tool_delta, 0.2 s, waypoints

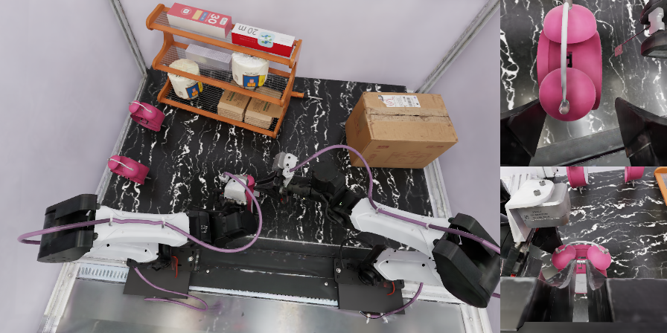R 33 704 302, -95 18 27, 28 0 96, 10. L -6 799 269, 34 56 75, 94 -20 -28, 85. Camera 882, 1 89 45, 100 -1 0

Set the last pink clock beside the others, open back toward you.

R500500500500500500490 L493492503502499501501
